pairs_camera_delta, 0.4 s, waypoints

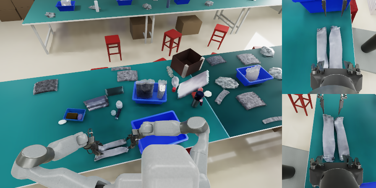R -114 420 1250, -52 59 62, -24 -80 56, 68. L -310 454 1215, 36 50 79, 24 76 -60, 69. Camera 1345, 2 -63 -78

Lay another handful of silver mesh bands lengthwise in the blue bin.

R: position x=-18 y=+18 z=+7 rotation rx=+0.1 ry=-0.2 rz=-0.2 grip=+1 | L: position x=-19 y=+19 z=+7 rotation rx=-0.1 ry=-0.2 rz=-0.1 grip=+1
